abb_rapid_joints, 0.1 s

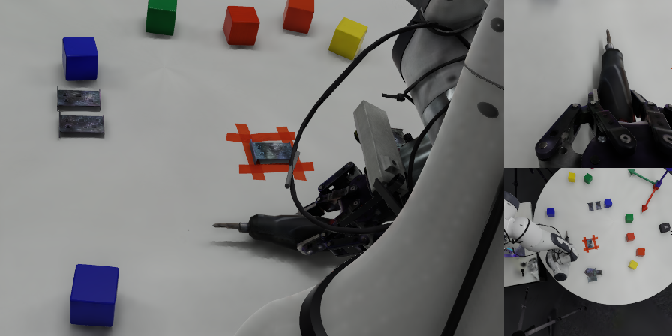R joints -18 24 -14 -138 56 125 19, 389 -107 25, 10 65 -75, 99 -16 -1, 43. Camera -121 205 701, 65 -27 -71, -19 -96 20
MoveAbsJ [-18.3,23.7,-13.5,-137.6,55.7,125.2,19.5], vmax, fine, tool0;
g_MoveTo 43.1;

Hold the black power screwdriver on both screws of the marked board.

MoveAbsJ [-18.0,21.4,-14.1,-138.3,54.6,124.7,20.9], vmax, fine, tool0;
g_MoveTo 3.2;
